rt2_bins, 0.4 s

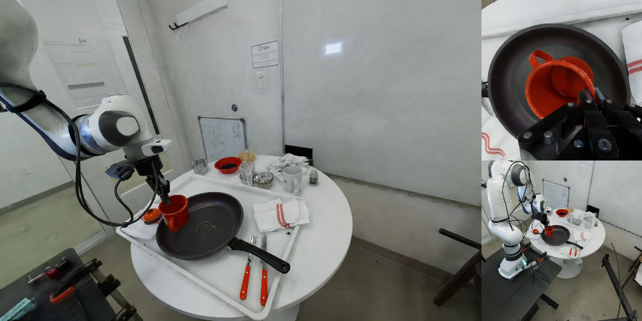R 437 66 162, 0 -15 -99, 6 99 -15, 8. Camera 208 -462 517, 70 56 -44, 56 -81 -14

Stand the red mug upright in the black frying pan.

0 127 128 96 122 128 129 254
